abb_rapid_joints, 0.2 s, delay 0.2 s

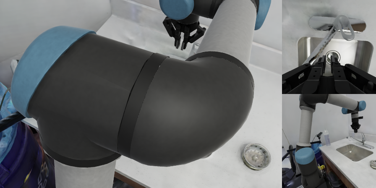R joints -179 -69 86 -107 -90 1, 623 146 206, 0 0 -100, 0 -100 0, 12. Camera 7 14 818, 52 23 -82, 41 -91 1
MoveAbsJ [-178.9,-69.0,86.1,-107.0,-89.9,1.1], vmax, fine, tool0;
g_MoveTo 11.7;

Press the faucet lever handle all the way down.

MoveAbsJ [-183.1,-59.3,72.8,-103.4,-89.9,-3.1], vmax, fine, tool0;
g_MoveTo 16.6;
